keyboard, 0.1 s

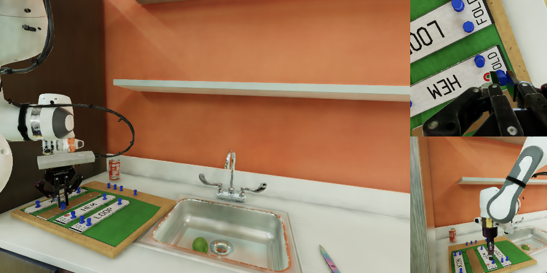R -449 339 612, 3 100 -2, -70 0 -71, 12. Camera 532, 1 16 99, 100 -5 0

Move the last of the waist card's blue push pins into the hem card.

> f3 x12
